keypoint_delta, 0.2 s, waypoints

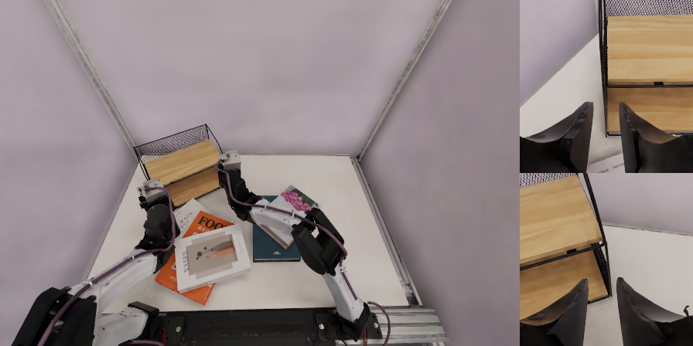R -110 659 566, -28 10 95, 96 5 28, 27. L -339 639 425, -54 4 84, 84 2 54, 28. Camera 836, 3 77 64, 100 -3 0

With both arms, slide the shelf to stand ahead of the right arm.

R494493502508487506518483504 L499505501498499499498500498
